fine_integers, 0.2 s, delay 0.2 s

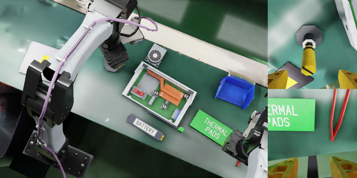R 220 -262 102, 0 0 -100, -14 -99 0, 36. L 344 191 121, -6 1 -100, -61 -79 3, 61. Camera 57 -7 1064, 22 9 -97, 39 -92 0
21970,-26196,10232,-31319,2125,0,3638,34443,19140,12142,29573,-10149,-1002,6079

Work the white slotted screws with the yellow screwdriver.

21978,-26197,10239,-31307,2098,-17,3586,34843,19243,13052,29706,-10229,-40,6060
